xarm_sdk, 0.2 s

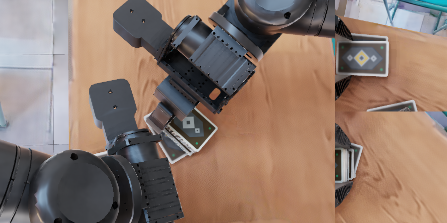R 342 46 26, 1 0 -100, 72 -70 0, 53. L 204 131 26, 0 0 -100, 21 -98 0, 56. Camera 150 194 696, 26 -20 -94, -6 -98 19
right.set_servo_cartesian([341.6, 46.1, 25.8, 179.9, -0.3, 45.9])
right.set_gripper_position(476)
left.set_servo_cartesian([203.8, 130.9, 25.9, -179.8, 0.0, 12.4])
left.set_gripper_position(505)

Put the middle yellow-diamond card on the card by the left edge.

right.set_servo_cartesian([341.5, 47.0, 22.6, 180.1, -0.4, 45.7])
right.set_gripper_position(420)
left.set_servo_cartesian([198.7, 139.7, 22.9, -179.7, 0.0, 9.9])
left.set_gripper_position(453)
